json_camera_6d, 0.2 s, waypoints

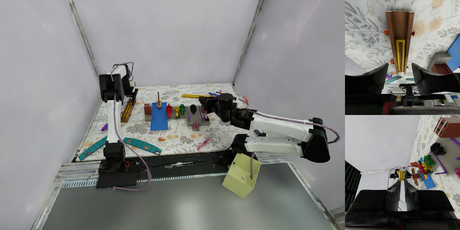R 159 -88 782, -25 -54 80, 7 82 57, 10. L -316 -85 1033, -2 69 72, 100 6 -2, 75. Camera 707, 0 -73 -69
{"right": {"position": [0.159, -0.088, 0.782], "rotation": [0.967, -0.195, 0.166, 0.067, 0.818, 0.571], "gripper": 0.010}, "left": {"position": [-0.316, -0.085, 1.033], "rotation": [0.058, -0.720, 0.691, 0.998, 0.058, -0.023], "gripper": 0.075}}

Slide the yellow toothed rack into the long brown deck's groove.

{"right": {"position": [0.159, -0.089, 0.780], "rotation": [0.967, -0.191, 0.171, 0.060, 0.817, 0.574], "gripper": 0.000}, "left": {"position": [-0.318, -0.074, 1.025], "rotation": [0.058, -0.679, 0.732, 0.998, 0.053, -0.030], "gripper": 0.076}}
